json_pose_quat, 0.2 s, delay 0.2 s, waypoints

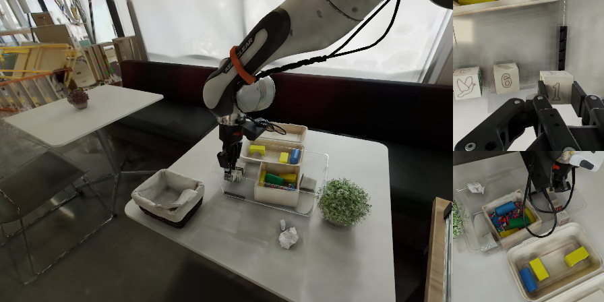R 645 54 76, -6 20 -98, -23 95 21, 30. Camera 270 473 542, 56 -61 -56, -77 -64 -7
{"arm": {"position": [0.645, 0.054, 0.076], "rotation": [0.016, 0.118, -0.988, -0.103], "gripper": 0.030}}

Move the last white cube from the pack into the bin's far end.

{"arm": {"position": [0.648, 0.055, 0.038], "rotation": [0.019, 0.149, -0.983, -0.101], "gripper": 0.001}}
